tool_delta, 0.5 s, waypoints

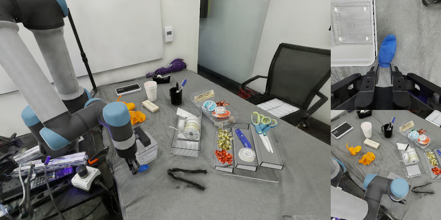R -171 567 414, 0 100 1, 56 1 -83, 20. Camera 616, -4 57 82, 100 7 0

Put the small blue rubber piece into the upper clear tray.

R502515436500499512499
